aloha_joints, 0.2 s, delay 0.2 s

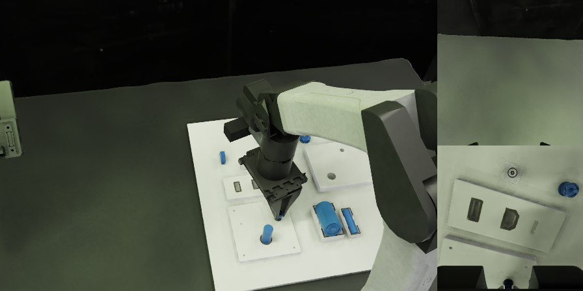R joints 15 99 62 -51 0 0, 251 -182 37, 3 1 -100, 26 -96 0, 10. L joints 1 74 70 -42 0 0, 332 253 215, 70 1 -72, 1 -100 0, 73. Camera -107 12 714, 61 -14 -78, -20 -98 2
[0.013, 1.284, 1.224, -0.739, -0.001, -0.001, 0.99, 0.264, 1.735, 1.088, -0.886, 0.002, -0.005, 0.13]

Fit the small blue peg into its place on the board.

[0.013, 1.284, 1.224, -0.739, -0.001, -0.001, 0.99, 0.259, 1.776, 1.102, -0.886, -0.007, -0.018, 0.00]
